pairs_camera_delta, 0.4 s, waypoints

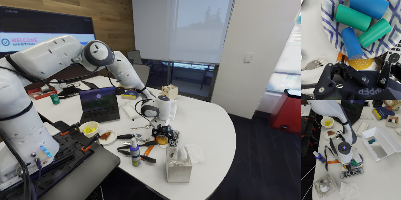R 84 293 850, 2 89 46, 98 7 -18, 86. Camera 654, -2 -89 -46

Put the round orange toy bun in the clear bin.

position x=-2 y=-1 z=-2 rotation rx=-0.5 ry=-0.5 rz=+0.1 grip=-40
